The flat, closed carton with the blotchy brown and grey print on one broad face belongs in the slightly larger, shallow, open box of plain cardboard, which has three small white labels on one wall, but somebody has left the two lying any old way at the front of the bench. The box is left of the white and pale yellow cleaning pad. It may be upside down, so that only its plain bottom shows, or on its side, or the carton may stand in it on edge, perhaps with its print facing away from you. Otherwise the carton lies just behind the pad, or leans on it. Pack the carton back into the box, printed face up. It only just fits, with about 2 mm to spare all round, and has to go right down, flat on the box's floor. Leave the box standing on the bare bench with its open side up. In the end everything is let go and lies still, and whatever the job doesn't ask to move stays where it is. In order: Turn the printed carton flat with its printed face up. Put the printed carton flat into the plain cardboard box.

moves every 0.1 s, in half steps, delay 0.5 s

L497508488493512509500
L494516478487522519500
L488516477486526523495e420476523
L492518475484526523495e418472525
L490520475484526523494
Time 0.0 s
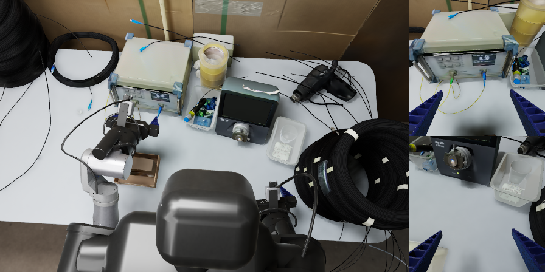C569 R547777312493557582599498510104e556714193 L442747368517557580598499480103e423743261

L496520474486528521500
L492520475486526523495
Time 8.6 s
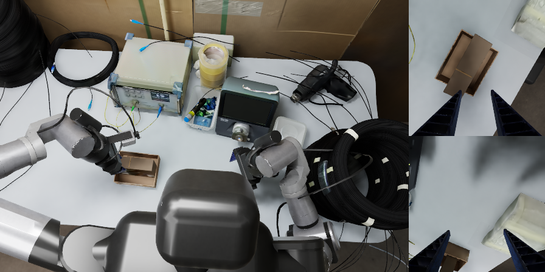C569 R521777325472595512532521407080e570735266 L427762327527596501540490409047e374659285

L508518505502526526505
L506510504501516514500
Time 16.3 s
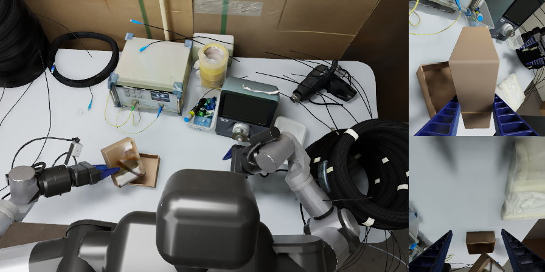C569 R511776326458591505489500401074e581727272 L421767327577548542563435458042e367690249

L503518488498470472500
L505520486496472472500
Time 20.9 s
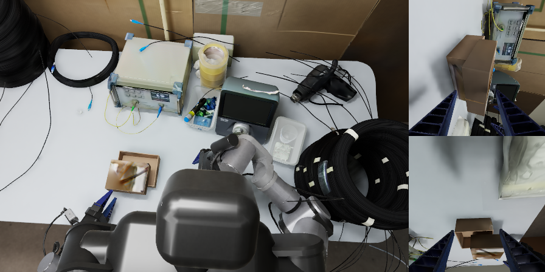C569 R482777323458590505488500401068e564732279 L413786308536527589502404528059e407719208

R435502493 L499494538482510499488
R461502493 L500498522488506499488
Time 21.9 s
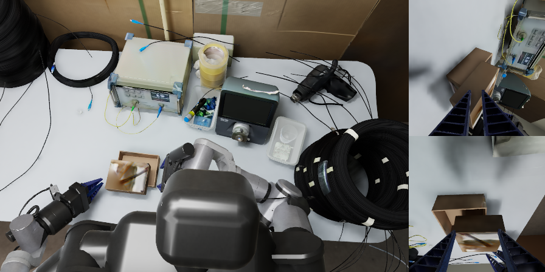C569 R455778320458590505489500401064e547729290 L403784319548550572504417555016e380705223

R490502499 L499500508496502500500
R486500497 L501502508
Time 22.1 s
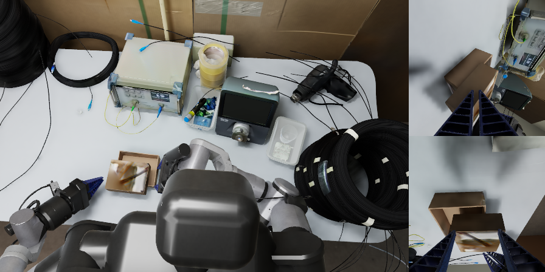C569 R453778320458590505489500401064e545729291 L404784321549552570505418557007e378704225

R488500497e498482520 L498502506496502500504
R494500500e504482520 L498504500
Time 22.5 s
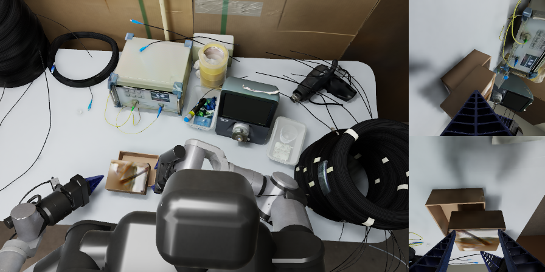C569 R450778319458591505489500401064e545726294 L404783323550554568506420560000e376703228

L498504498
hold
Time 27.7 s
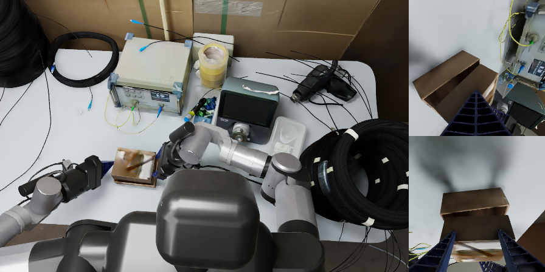C569 R449785331451587496490490401064e546714304 L413781336542567561515429569000e366688249

R480496498508498499500e491484511 L511514489505502490500
R482496497508498499500 L513516489505502490500
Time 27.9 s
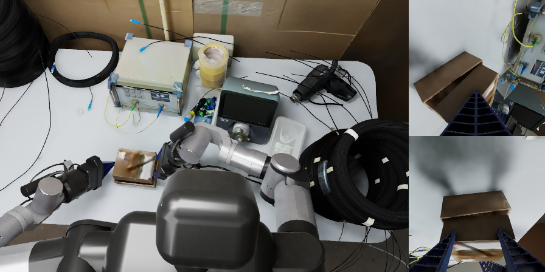C569 R450786331451587496490489401064e546715304 L414783336542567561515429569000e366690249

R480498498506500500500 L511514491503502492500
R480498496504498502500 L511514489501502492500
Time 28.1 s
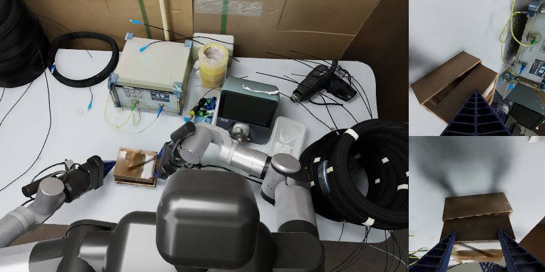C569 R450787332452588497489491401064e546715304 L414783336543566562514427567000e367692248

R482494497 L513506491502504494500
R484494499504500504500 L515506493502504494500
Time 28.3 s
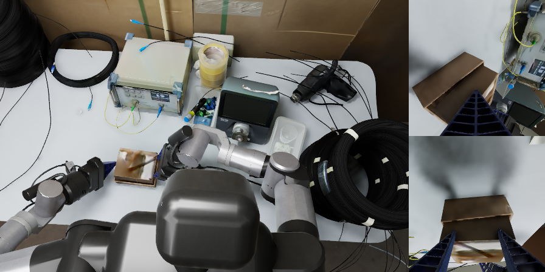C569 R450788331454589499489493401064e545714305 L414785336544563564512425565000e369697244

R482496499506500502500 L515506493504504494500
R482498495e491492507 L515510491502502494500
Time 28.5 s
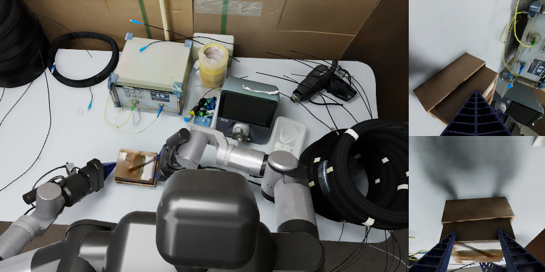C569 R450789331456590501489496401064e545713305 L414787336545561565510424564000e371701241

R482498495504498502500e491490507 L513510491502502494500
R484494499 L515504493502504494500
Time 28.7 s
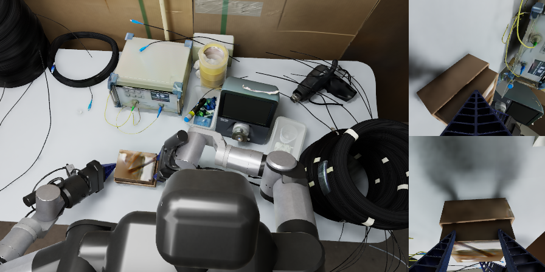C569 R449789331457590502489496401064e544713305 L414788335546560566510423563000e372704240

R484492501 L516500495
R484490501 L516496495
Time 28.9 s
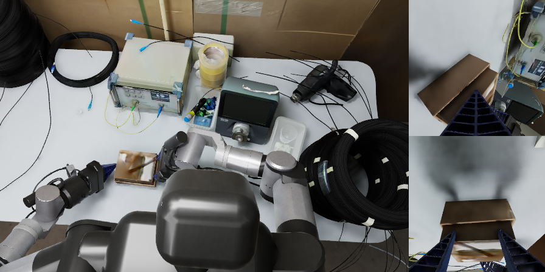C569 R450790331457590503489498401064e544713305 L414789335547559566509422562000e373705240

R484490501 L516496495
R484490501 L516496495
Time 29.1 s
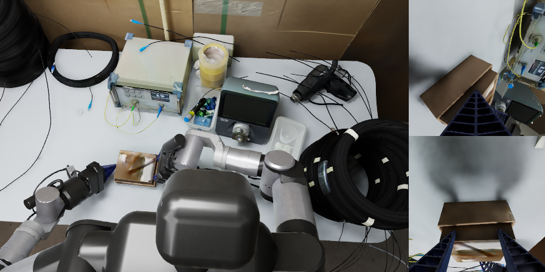C569 R449791331458591504489499401064e543713306 L413790335547558567509422562000e375707239

R484490499 L518496495
R484490499 L518498495
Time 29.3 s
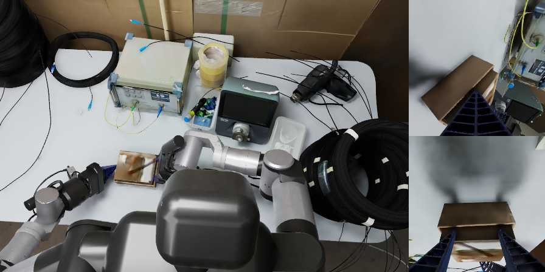C569 R449791331459591504489500401064e543712306 L413791335548557567508422562000e375708238

R484490499 L518498495
R484490499 L518498495
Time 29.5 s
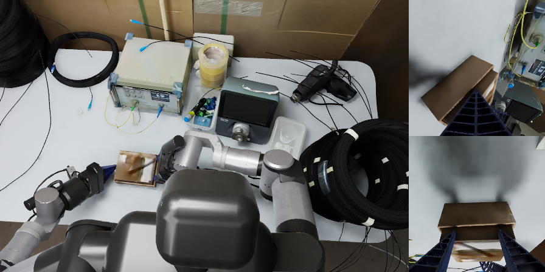C569 R449791331459591504489500401064e543712306 L413791335548557567508422562000e375708238

R484490499 L516498495
R484490499 L516498495
R484490499 L518498495
R484490499 L518498495
R488492499 L514500495
R492494499 L510502495
R496494498 L506500496
R500494500 L502498498
R502494500 L498498498
R504496500 L494498500
R512480499 L484480503
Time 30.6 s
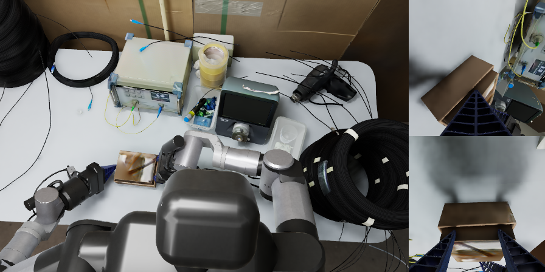C569 R449791331459591504489500401064e543712306 L413791335548557567508422562000e375709238

R520464498 L478462504
R532428497500500502506 L466428505500500500540
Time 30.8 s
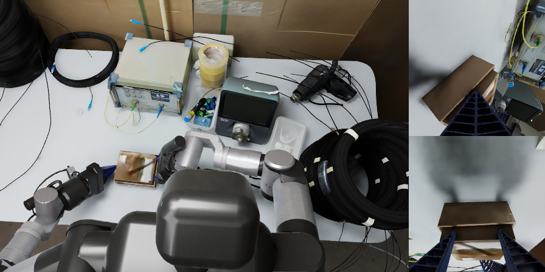C569 R449791330458590504489500401064e544712306 L413791334549557566508422562000e376709239

R538400493500500502506 L462402503500500500540
R522430498 L476434504502500502540
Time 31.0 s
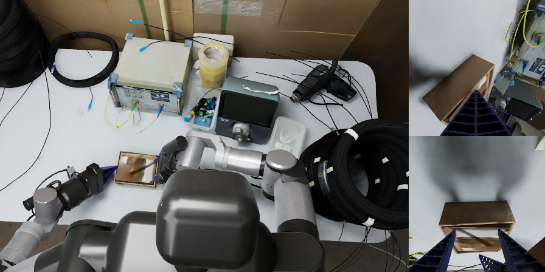C569 R450790330457590505489500401064e545712306 L413791334550557566508422562000e376709238

R502476498 L496480498500500500539
L502500496500500498527
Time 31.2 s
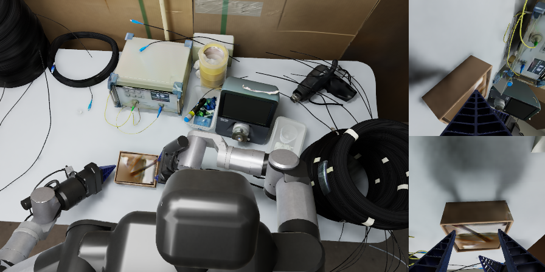C569 R451788330457590505489500401064e547711306 L411789335550557566508422562000e375707238

L500500498500500500512
hold
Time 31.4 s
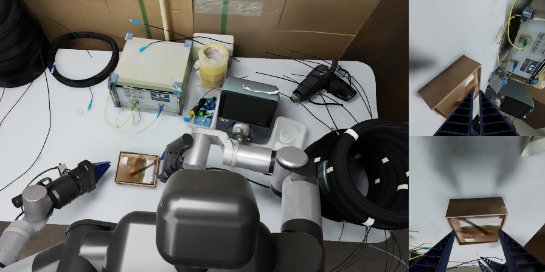C569 R455781330457590504488499401067e552708308 L407781335550557566507422562021e372702238

hold
hold
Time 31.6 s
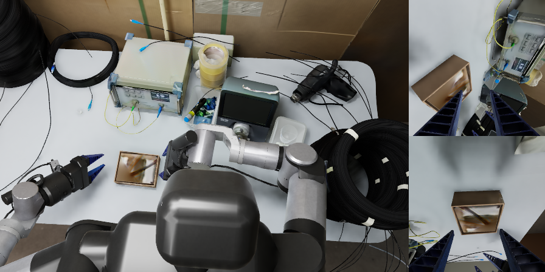C569 R457775330456590505489500401069e555706309 L405775336549557566508421561051e370697237

hold
hold
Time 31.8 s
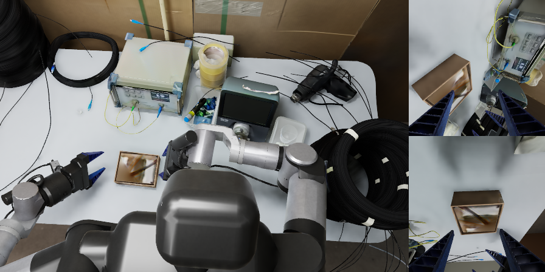C569 R457775330456590505489500401069e555706309 L406775335549557566508422562069e370697237

hold
hold
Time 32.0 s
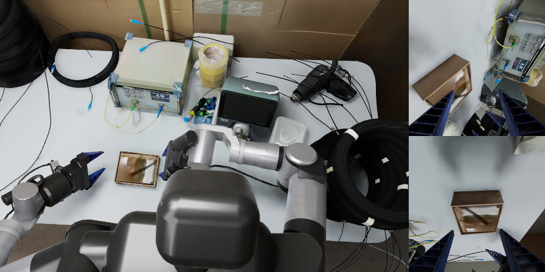C569 R457775330456590505489500401069e555706309 L405775335549557566508422561070e370697237

hold
hold
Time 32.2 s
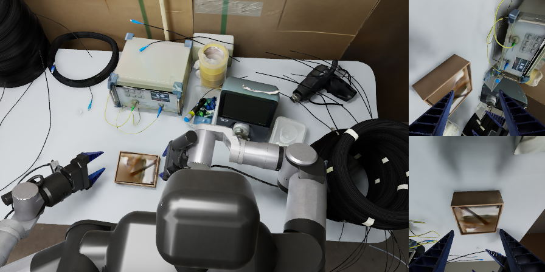C569 R457775330456590505489500401069e555706309 L405775335549557566508422562070e370697237

hold
hold
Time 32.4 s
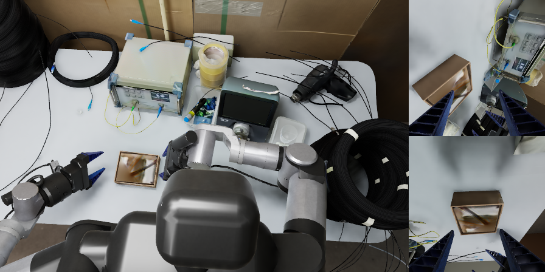C569 R457775330456590505489500401069e555706309 L405775335549557566508422561070e370697237

hold
hold
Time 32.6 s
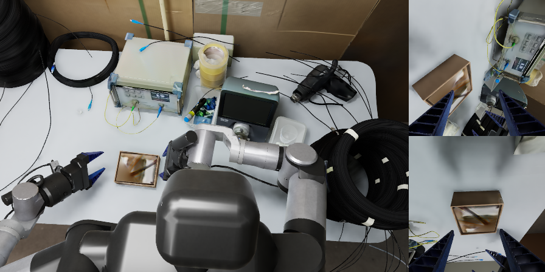C569 R457775330456590505489500401069e555706309 L405775335549557566508422561070e370697237

hold
hold
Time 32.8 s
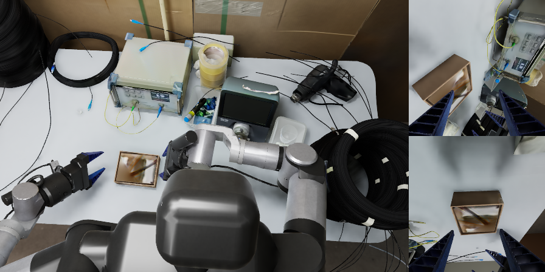C569 R457775330456590505489500401069e555706309 L405775335549557566508422561070e370697237

done
